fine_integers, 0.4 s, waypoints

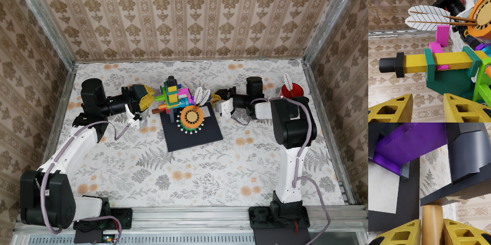R 466 -105 71, 36 87 -33, 51 11 85, 18. L 339 123 278, 41 -90 -15, -6 14 -99, 26. Camera -161 0 965, 50 2 -87, 0 -100 -2
46606,-10536,7131,-10336,-23201,-18031,1758,33881,12345,27771,-4663,21419,-18401,2623

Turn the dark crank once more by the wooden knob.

45934,-10695,6482,-10064,-23209,-18032,1454,33880,12357,27782,-4655,21413,-18402,2608
